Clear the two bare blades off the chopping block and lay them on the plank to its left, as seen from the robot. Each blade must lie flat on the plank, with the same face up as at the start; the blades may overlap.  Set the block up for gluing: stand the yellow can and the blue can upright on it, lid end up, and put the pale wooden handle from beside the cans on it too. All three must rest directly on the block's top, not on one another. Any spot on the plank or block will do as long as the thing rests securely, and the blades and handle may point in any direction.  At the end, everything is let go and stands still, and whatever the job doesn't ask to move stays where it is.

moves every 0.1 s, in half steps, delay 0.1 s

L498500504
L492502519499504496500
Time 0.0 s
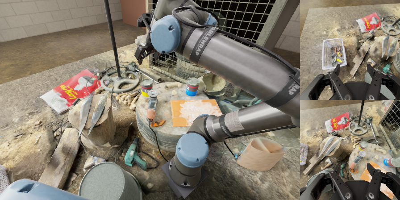C541 R492577406471588538580501560088 L334579294474588540581497558088

L483504543497506492500
L473510573496512488500
L471520603493514485500
L471534633491518482500
L481552663488518481500
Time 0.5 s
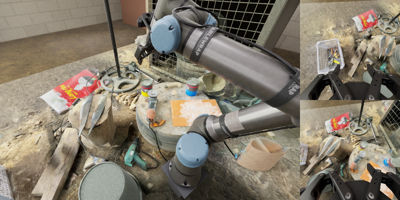C541 R492577406471588538580501560088 L329583311486591538585491551088

L498574691484520482500
L521598715482520483500
L550622734479522486500
L584646738479522486500
L619666734477524490500
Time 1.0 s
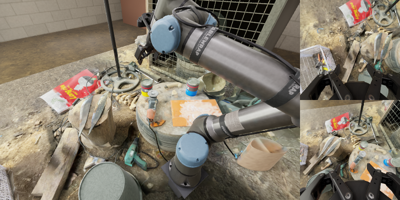C541 R492577406471588538580501560088 L336606359504597526591486538088

L586612646485514494500
L603618635486514498500
L624630632484514499500
L616618618487514500500
L615614594487512500500
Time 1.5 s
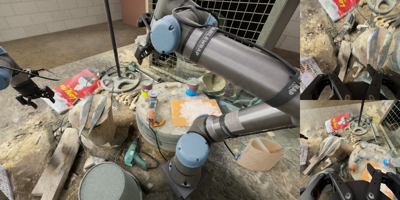C541 R492577406471588538580501560088 L362636394509599511595488528088

L620614582488510501500
L657646596487514503500
L623612562490510503500
L578572536494506502500
L535532516
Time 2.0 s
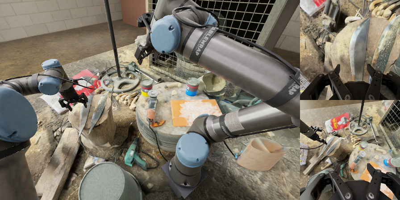C541 R492577406471588538580501560088 L387659408508600503597491521088

L508510504
hold
hold
hold
L500502503500500500487
L501504504500500500487
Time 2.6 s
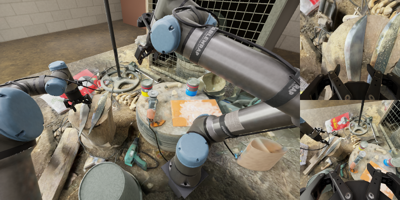C541 R492577406471588538580501560088 L388660409508600503597491521087

L502504503500500500487
L502504503
L502504503
L502506503
L504506502
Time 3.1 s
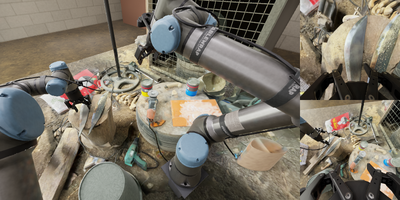C541 R492577406471588538580501560088 L388661409508600503597491521074

L504506502
L501506502
L501506502
L500504500
L502504499
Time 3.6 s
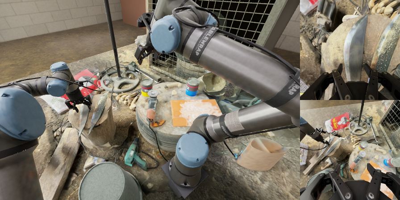C541 R492577406471588538580501560088 L389663410508600503597492521074

L502504499
L502506499
L502506499
L502508499
L502506499
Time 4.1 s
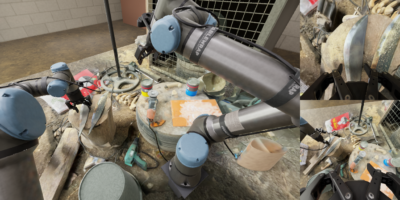C541 R492577406471588538580501560088 L389663410508600503597492521074

L502506499
L502506499
L502506499
L502508499
L502508499
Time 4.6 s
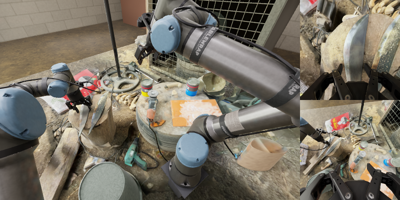C541 R492577406471588538580501560088 L389664410508600503597492521074

L502506499
L502506496
L502506496
L500500500
hold
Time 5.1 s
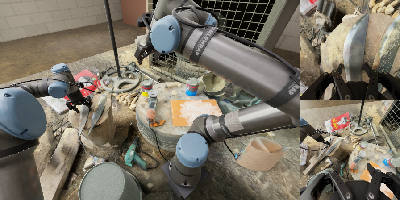C541 R492577406471588538580501560088 L389665410508600504597492521075

L500498500
hold
L502496499
L502494499
L502494499
L500494500
L500494500
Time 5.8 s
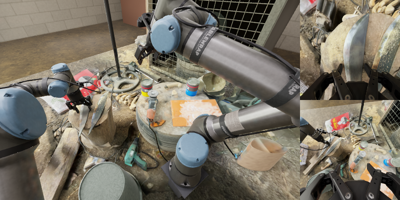C541 R492577406471588538580501560088 L389664410508600503597491521075

L500494500
L500496500501500502478
L500498500501500502478
L500500500500500500478
L502502499500500500492
L502482499500500500492
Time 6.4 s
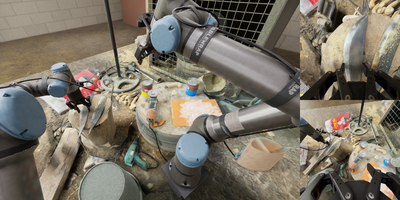C541 R492577406471588538580501560088 L389663410508600503597492521061

L500462500500500500492
L479426479
L455406461
L458430464
L482470483
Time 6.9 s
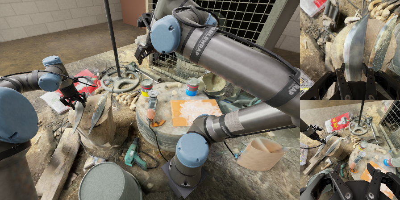C541 R492577406471588538580501560088 L383649405508600503597492522061

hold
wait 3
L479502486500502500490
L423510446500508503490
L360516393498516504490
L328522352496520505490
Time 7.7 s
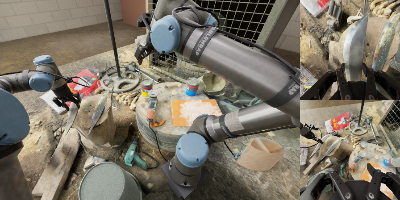C541 R492577406471588538580501560088 L372651396507600502598493517061

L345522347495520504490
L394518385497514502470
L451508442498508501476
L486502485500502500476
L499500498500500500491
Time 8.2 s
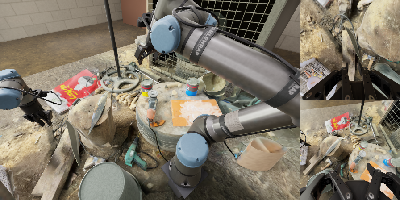C541 R492577406471588538580501560088 L351654375505600500600495507026

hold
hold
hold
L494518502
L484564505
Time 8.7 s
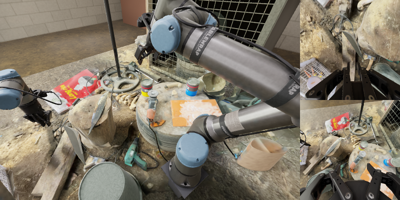C541 R492577406471588538580501560088 L350654375505600500600495508026

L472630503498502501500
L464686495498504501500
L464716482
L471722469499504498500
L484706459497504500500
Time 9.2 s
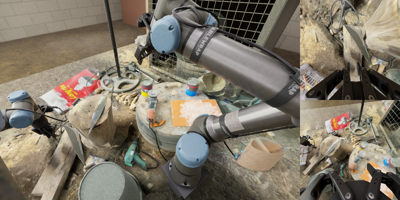C541 R492577406471588538580501560088 L343692373504600500600496506026

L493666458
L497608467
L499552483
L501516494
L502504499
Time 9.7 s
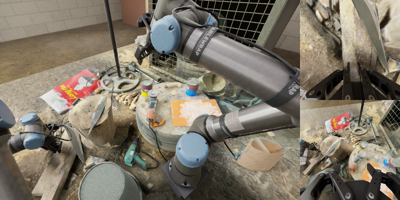C541 R492577406471588538580501560088 L342715368504600499600496504026

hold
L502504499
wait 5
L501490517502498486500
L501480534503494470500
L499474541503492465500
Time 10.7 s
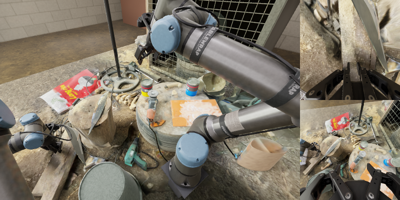C541 R492577406471588538580501560088 L343714370512599499599488505026

L501480534503492470500
L501484527502492476500
L500488520502494483500
L499488521501494482500
L501488524503494480500
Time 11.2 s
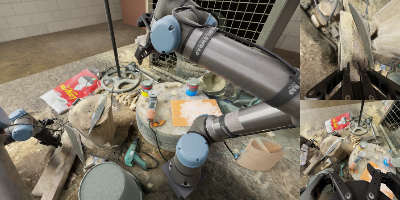C541 R492577406471588538580501560088 L343710376530595502595470510026

L497486532502492473500
L500490520502496483500
L499492521501496482500
L500492523503494480500
L500488533502492473500
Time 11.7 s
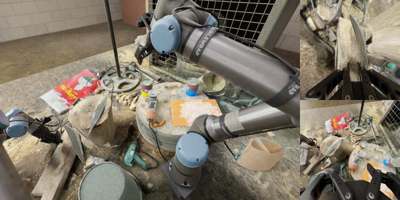C541 R492577406471588538580501560088 L343708382545589505588455514026

L499492518502494483500
L499494518502496483500
L499494518502496483500
L498492527501494479500
L500494523501494482500
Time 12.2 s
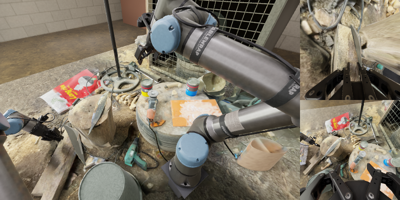C541 R492577406471588538580501560088 L344706387558581508579442516026

L499496521502494483500
L499496518503496485500
L498496517502496486500
L498496514500496487500
L498498514500496487500
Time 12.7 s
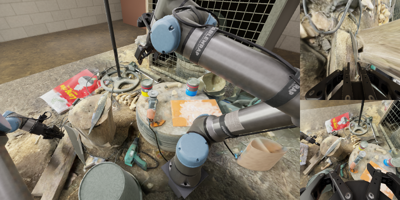C541 R492577406471588538580501560088 L344705391567574512571432519026

L499498511501496489500
L497498510501498492500
L499498508500498493500
L499498508500498493500
L499498508501498492500
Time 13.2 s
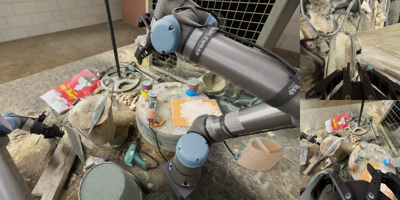C541 R492577406471588538580501560088 L344705394572569513566428520026

L499498508502498493500
L498500507501498494500
L499500506
L498498507501498494500
L499498506
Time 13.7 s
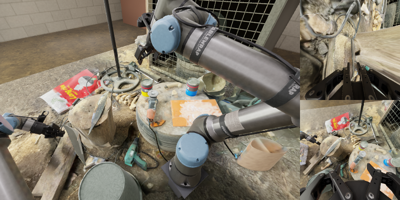C541 R492577406471588538580501560088 L344705395574566514563425520026

L499498506501498494500
L498500504499498496500
L498498507501498494500
L498498507
L498498507501498494500
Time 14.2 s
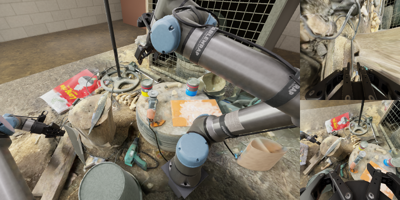C541 R492577406471588538580501560088 L344704397576563516560422520026

L498500504
L499500506501498494500
hold
hold
hold
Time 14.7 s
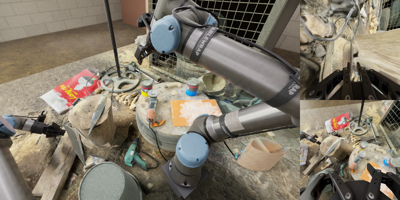C541 R492577406471588538580501560088 L344704398578560516557421520026

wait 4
L506504501
L510508503
L515512503
L518514504
L520514503
L518514504
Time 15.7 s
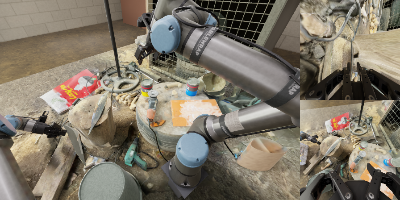C541 R492577406471588538580501560088 L346706398578560517557421520026

L518514504
L517514502
L518514501
L520512503
L518512504
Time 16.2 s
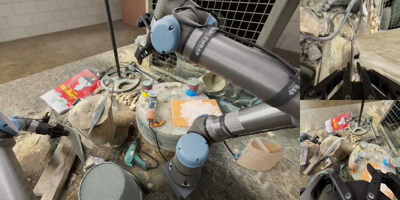C541 R492577406471588538580501560088 L349709399578560517557421520026

L518514504
L511510501499500498473
L508506501499500498473
L504500499499500498474
L503498500500500500488
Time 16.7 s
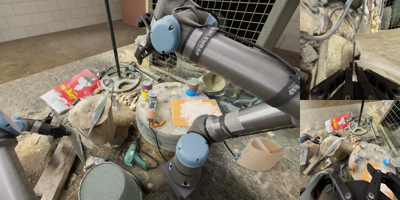C541 R492577406471588538580501560088 L351711399578560516557420521005

L503498500500500500495
L503498500500500500495
L503498500500500500495
hold
L499492498
L496488498
L492480493
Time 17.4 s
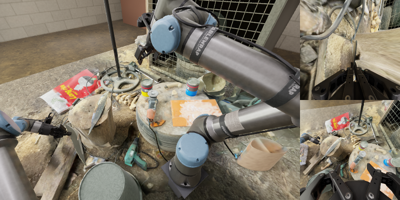C541 R492577406471588538580501560088 L352710399578560516557420521005

L489476489
L483460481501500502495
L480448477502500503495
L473428468505500506495
L469418463506498508495
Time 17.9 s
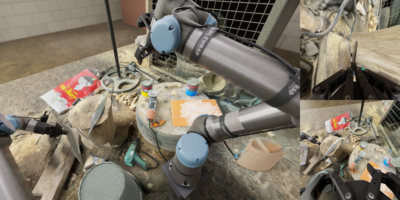C541 R492577406471588538580501560088 L349701395577561517558421520005

L462404456507498510495
L459398456507498510495
L459392453506498511495
L461392452506498511495
L461394452507498510495
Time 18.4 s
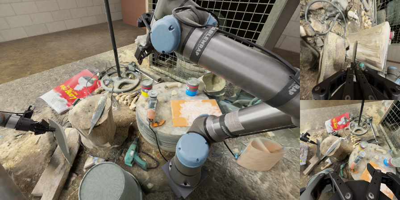C541 R492577406471588538580501560088 L340678386572566522564425517005

L458394452507498510495
L460402455507498510495
L464408460506498508495
L472428466505500506495
L477438473504500505495
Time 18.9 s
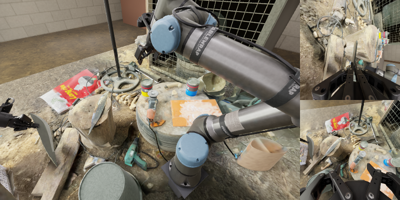C541 R492577406471588538580501560088 L332657376568569526568428514005

L483458481
L486468485502498503495
L492484493
L496492495
hold
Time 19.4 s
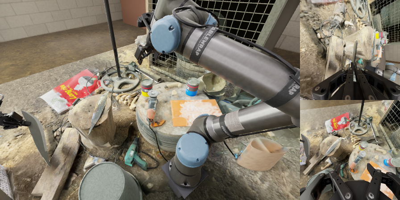C541 R492577406471588538580501560088 L330650373566570527570429513005

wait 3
L497500500516518508495
L498500501531534514495
L500500500555560523495
L500498500566570527495
L502500499578584533495
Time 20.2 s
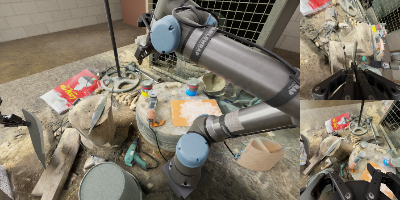C541 R492577406471588538580501560088 L330650373566570527575440472005

L500500500581586534495
L500500500584590534495
L501500502584588534495
L500500500584588534495
L500500500582588535495
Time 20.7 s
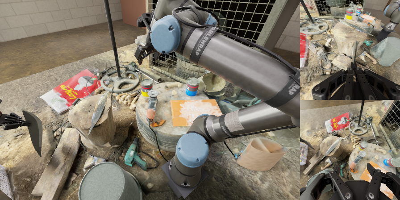C541 R492577406471588538580501560088 L330651373566570528539499408005

L498498501582588535495
L498500501582588535495
L500500500584588534495
L500500500584588534495
L500500500581586534495
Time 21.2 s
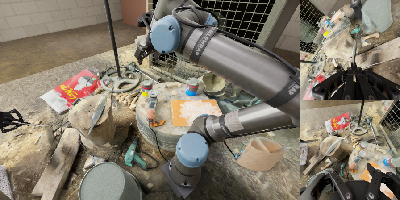C541 R492577406471588538580501560088 L330650373566570528468560427005

L500502500580586532495
L500502500567574529495
L500502500558562523495
L503512498533534513495
L508522494515514506495
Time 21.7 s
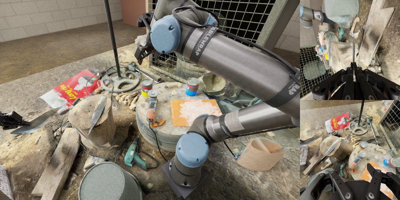C541 R492577406471588538580501560088 L330650373566570528429570491005

L511534491
L513534490501496502495
L508522494
L508520494
L508522494
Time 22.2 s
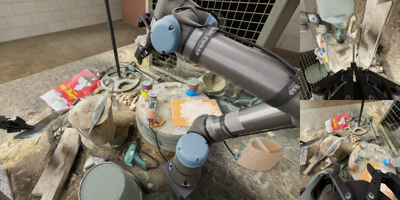C541 R492577406471588538580501560088 L332656371565570529429570490005

L511530491501498502495
L511532491
L511530491504498502495
L511528491
L510528490503498500495
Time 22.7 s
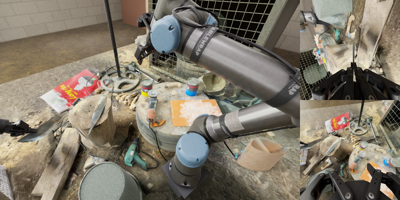C541 R492577406471588538580501560088 L335663369564570531428569491005

L508526491
L511528491501496502495
L511530491
L513532490
L510530493501498502495
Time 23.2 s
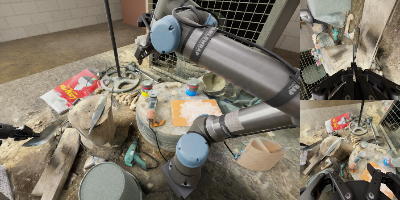C541 R492577406471588538580501560088 L337669367562571533428568490005

L513532490
L513534490503496500495
L510528493
L510530493
L510528493501498502495
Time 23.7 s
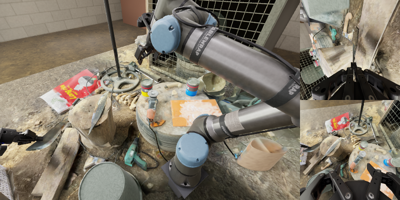C541 R492577406471588538580501560088 L339675366561571535427568490005

L513534490
L513532490
L511532491501498502495
L513534490
L513534490
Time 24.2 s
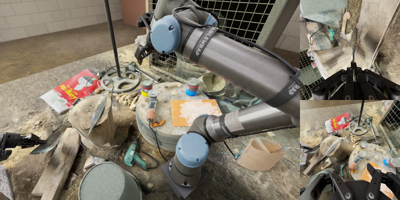C541 R492577406471588538580501560088 L342682364559572537426567489005

L511528491502498499495
L510528490
L508530491503498500495
L511532491
L511532491501498502495
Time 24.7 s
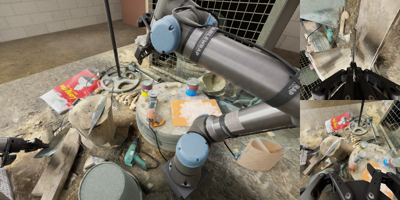C541 R492577406471588538580501560088 L344688362559571538426567489005

L511528491
L511526491501496502495
L508522494
L508522494
L506518495
